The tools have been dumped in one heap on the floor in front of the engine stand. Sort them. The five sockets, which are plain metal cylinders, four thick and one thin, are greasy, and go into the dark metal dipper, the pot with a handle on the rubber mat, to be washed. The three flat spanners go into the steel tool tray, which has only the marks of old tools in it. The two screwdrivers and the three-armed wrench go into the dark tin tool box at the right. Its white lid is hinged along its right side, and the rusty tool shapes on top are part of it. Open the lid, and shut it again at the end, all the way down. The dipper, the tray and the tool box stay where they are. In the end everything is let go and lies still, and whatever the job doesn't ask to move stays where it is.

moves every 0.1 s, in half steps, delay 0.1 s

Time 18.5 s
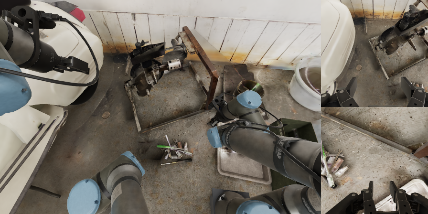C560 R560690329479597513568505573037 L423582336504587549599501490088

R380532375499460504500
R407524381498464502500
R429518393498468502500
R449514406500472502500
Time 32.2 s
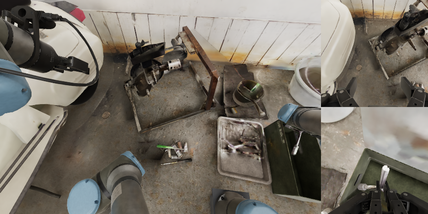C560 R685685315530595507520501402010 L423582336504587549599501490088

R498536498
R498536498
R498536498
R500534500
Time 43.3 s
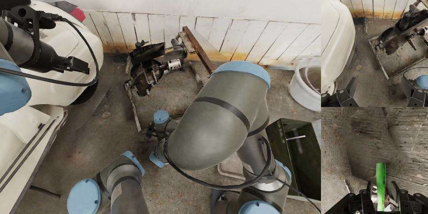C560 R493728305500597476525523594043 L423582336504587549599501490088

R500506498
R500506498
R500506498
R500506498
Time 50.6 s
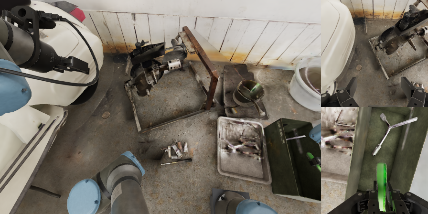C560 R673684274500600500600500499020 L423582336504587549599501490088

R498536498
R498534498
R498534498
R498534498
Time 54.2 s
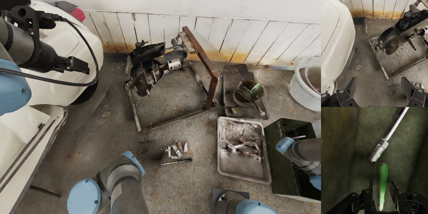C560 R673726274500600500600500499035 L423582336504587549599501490088

R500470498
R500466498
R500468498
R500468498
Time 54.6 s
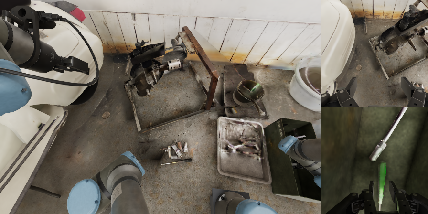C560 R673721274500600500600500499035 L423582336504587549599501490088

R498468498
R498466498
R498466498
R500466498
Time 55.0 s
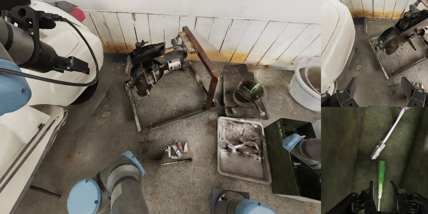C560 R673715274500600500600500499035 L423582336504587549599501490088

R500468498
R500468498
R500468500
R500466500
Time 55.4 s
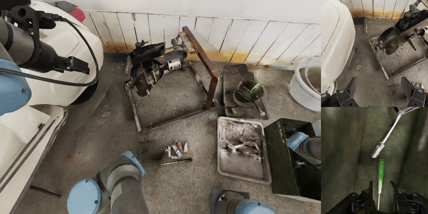C560 R673709274500600499600500499035 L423582336504587549599501490088

R500466500
R502466500
R502466500
R502466500
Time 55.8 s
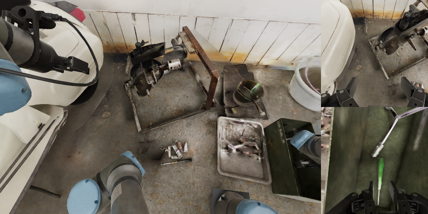C560 R673704274500600499600500499035 L423582336504587549599501490088

R500466500
R500466500
R500466500
R500466500
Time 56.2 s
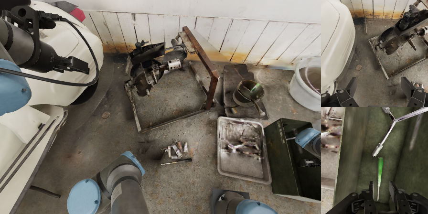C560 R673698274500600499600500499035 L423582336504587549599501490088

R502466500
R502466500
R502466500
R500466500
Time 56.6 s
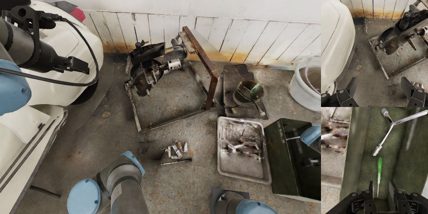C560 R673692274500600499600500499035 L423582336504587549599501490088

R500466500
R500466500
R500466500
R500466500
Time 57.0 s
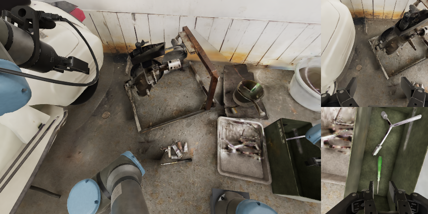C560 R673686274500600499600500499035 L423582336504587549599501490088

R500466500
R500466500
R502466500
R502478500
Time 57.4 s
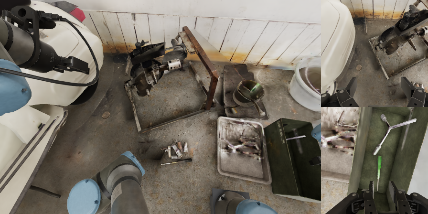C560 R673680274500600499600500499035 L423582336504587549599501490088

R500490500
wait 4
R497500505
R490504517
R479510541
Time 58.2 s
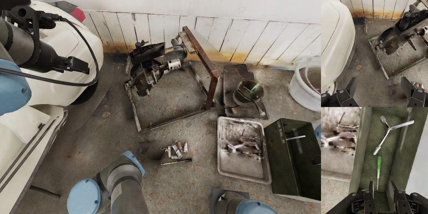C560 R673678274500600500600500499035 L423582336504587549599501490088

R464518563
R447524584500498500500
R431528598
R414532613502498498500
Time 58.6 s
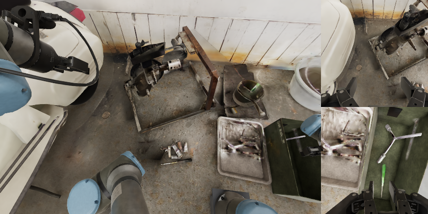C560 R666681286500600500600500500035 L423582336504587549599501490088

R395534621
R376538624501498496500
R357540622
R340542615502496498500
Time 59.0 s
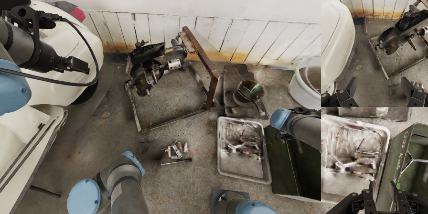C560 R647687308502600501600498501035 L423582336504587549599501490088

R323542607
R307544593502496498500
R292544577502498498500
R286544557504498497500
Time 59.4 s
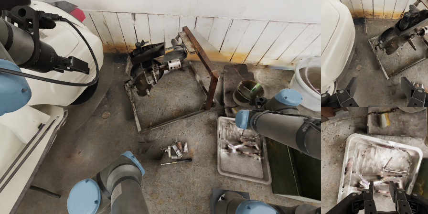C560 R615694327503600502600497502035 L423582336504587549599501490088

R281542536
R282540514504498499500
R285538493
R293536474504496501500
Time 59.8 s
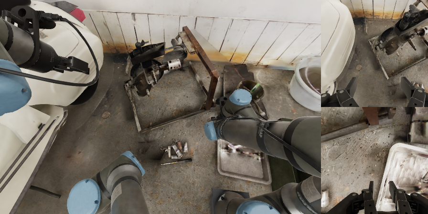C560 R575702333504600504600496503035 L423582336504587549599501490088

R300536457
R314532439504496501500
R329530428
R348526420503498504500
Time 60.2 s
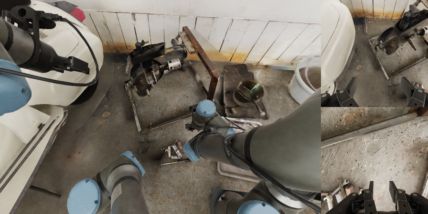C560 R540707325503600507600497505035 L423582336504587549599501490088

R365524415
R383522413503498504500
R400518417
R419516422502498502500
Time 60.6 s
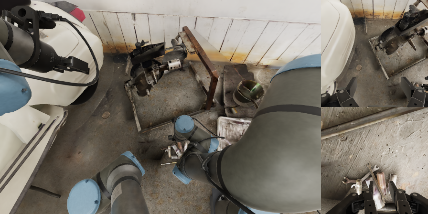C560 R516711310501600508600499506035 L423582336504587549599501490088

R434512432
R452512444500498502500
R466508458
R480506474
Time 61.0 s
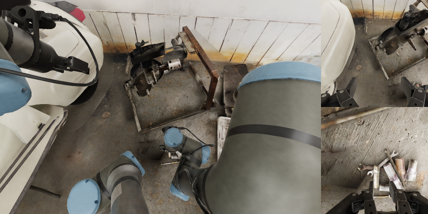C560 R504714298500600509600500507035 L423582336504587549599501490088

R490502487
R497502496
hold
hold
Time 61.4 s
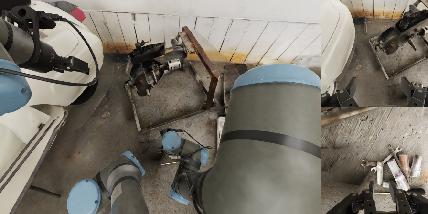C560 R502714296500600509600500507035 L423582336504587549599501490088

hold
R502502500
R504502499500494500500
R510502497500488498500
R514502496500480498500
R518502496499474496500
R520500495497466496500
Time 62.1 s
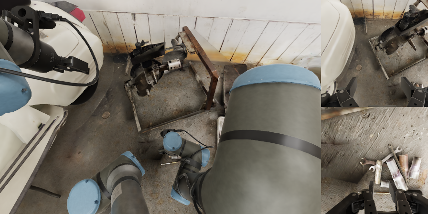C560 R504714295500600509599499515035 L423582336504587549599501490088

R524502495497462496500
R527502492497458496500
R529502492499454496500
R531502490499450494500
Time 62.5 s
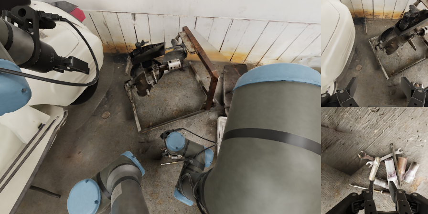C560 R508715294500600507592497539035 L423582336504587549599501490088

R533502491497448496500
R535502489497446496500
R535502489495444497500
R535502487497444494500
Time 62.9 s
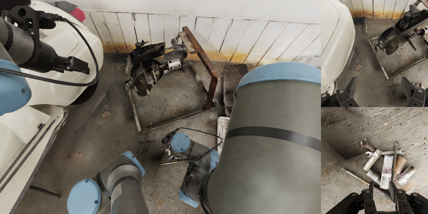C560 R514715292501600506574495567035 L423582336504587549599501490088

R535500489497444494500
R537500487497444494500
R533500487495444497500
R533502487495446497500
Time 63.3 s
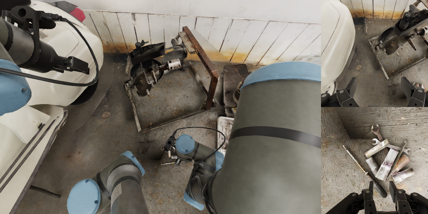C560 R521716290503600505546495589035 L423582336504587549599501490088

R531500488495448497500
R531500488495450497500
R529500490496454499500
R527500488496460499500
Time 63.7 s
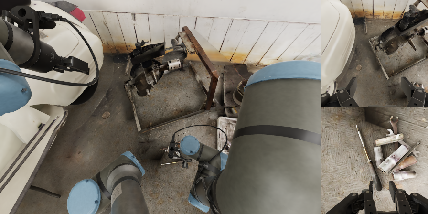C560 R526716287504600503515497599035 L423582336504587549599501490088

R523500491496464499500
R519500491496470499500
R517500494496474499500
R511500494498482500500
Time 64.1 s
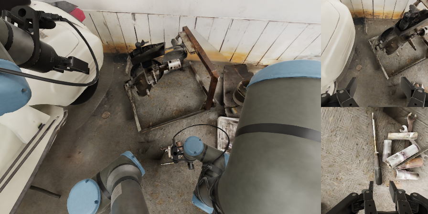C560 R530716286504600501493499600035 L423582336504587549599501490088

R506498497500488500500
hold
hold
hold
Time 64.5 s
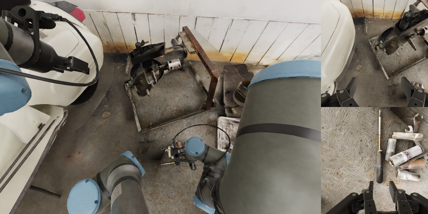C560 R531716285504600501486500599035 L423582336504587549599501490088

hold
hold
R502512500500500500510
R502522500500500500510
R502532500500500500509
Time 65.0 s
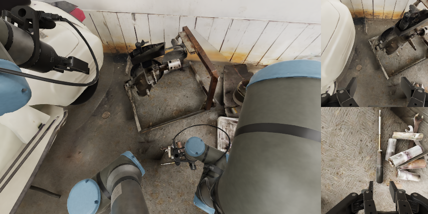C560 R531717285504600501486500599041 L423582336504587549599501490088

R502530500
R502520500
R500518502
R498516502
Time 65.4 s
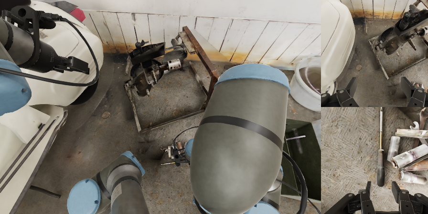C560 R532721285504600501486500599045 L423582336504587549599501490088

R500520502
R500518502
R500518502
R498518502
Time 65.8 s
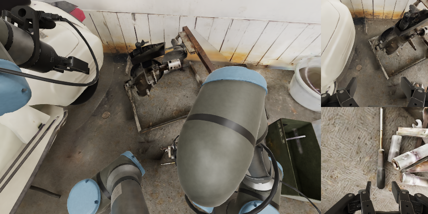C560 R532725285504600501486500599045 L423582336504587549599501490088

R498514500
R498514500
R500512500
R500512502
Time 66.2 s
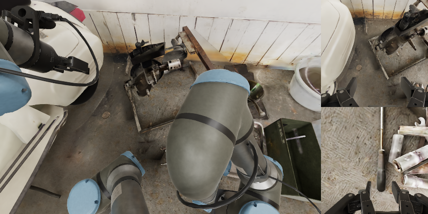C560 R532727285504600501486500599045 L423582336504587549599501490088

R498510502
R498510502
R498508500
R498506500
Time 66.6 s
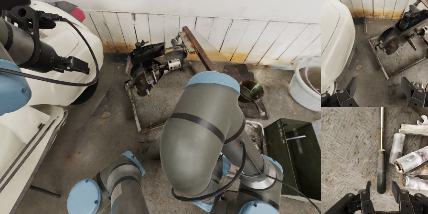C560 R532729285504600501486500599045 L423582336504587549599501490088

R498506502
R498506502
R498508502
R500506500
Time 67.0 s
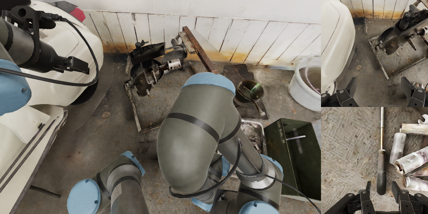C560 R532730285504600501486500599045 L423582336504587549599501490088

R500506500
R500506500
R500506500
R498508500
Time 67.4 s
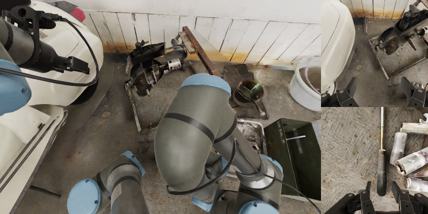C560 R532731285504600501486500599045 L423582336504587549599501490088

R498506502
R498508502
R498506502
R498504500
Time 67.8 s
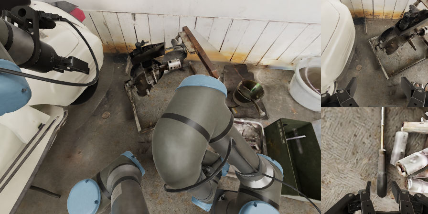C560 R532732285504600501486500599045 L423582336504587549599501490088

hold
hold
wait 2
R500500500500502500460
R500500500500500500460
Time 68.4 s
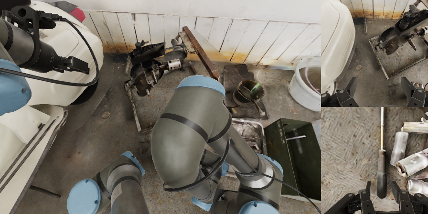C560 R532732285504600501486500599044 L423582336504587549599501490088

R500500500500500498460
R500500500500500498475
R500498500500500500480
R500498500500500502480
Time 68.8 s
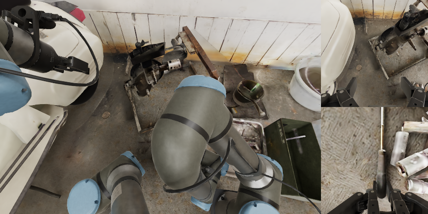C560 R532732285505600501486500599021 L423582336504587549599501490088

R498492500500500502480
R502486500
R500476500
R500472500
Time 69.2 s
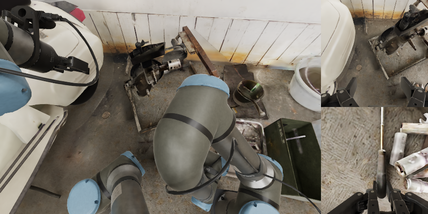C560 R532731285504600501486500599021 L423582336504587549599501490088

R498470500
R500470500
R498470500
R500470500
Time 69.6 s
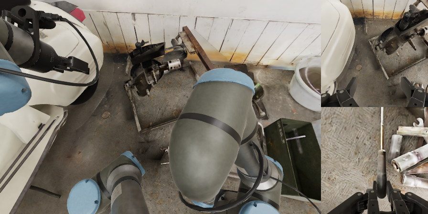C560 R532726285504600501486500599021 L423582336504587549599501490088

R498470500
R500470498
R498470498
R500470498
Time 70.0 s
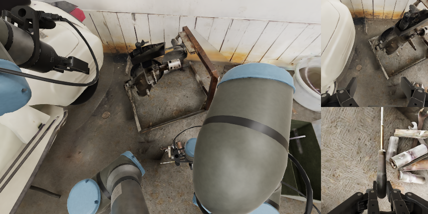C560 R532720285504600501487500599021 L423582336504587549599501490088

R498480500
R500490500
hold
hold
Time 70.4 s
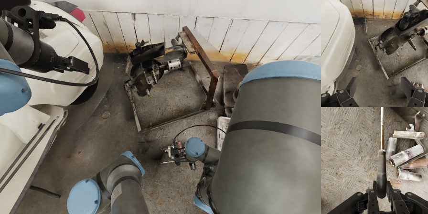C560 R532717285504600501487500599021 L423582336504587549599501490088

hold
R502500502
R505500509500504500490
R513498522500512500490
R521496535500518500490
R531494546500524500490
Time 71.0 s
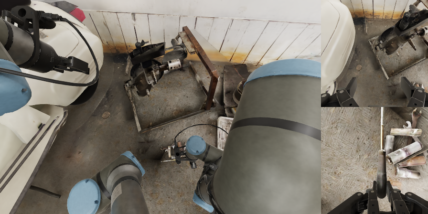C560 R533717287504600501491500600021 L423582336504587549599501490088

R542492555500528500490
R553488565500532502490
R568484571500536502490
R581482576500540502490
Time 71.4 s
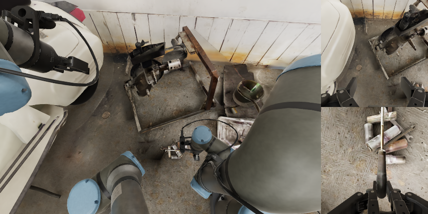C560 R541715297504600500508500600021 L423582336504587549599501490088

R597478576500546502490
R615474575500548502490
R632470569500550502490
R648464563500550500490
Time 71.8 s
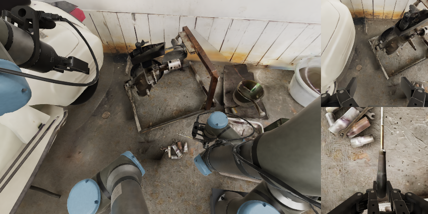C560 R560711310503600499536500593021 L423582336504587549599501490088

R662460551500552502490
R675454537502554502490
R686452517502554502490
R692448498502554500490
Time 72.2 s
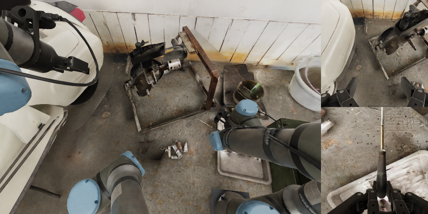C560 R589704319501600498564501577021 L423582336504587549599501490088

R695444480500554500490
R694442457502554500490
R688440440502552500490
R677440423502548500490
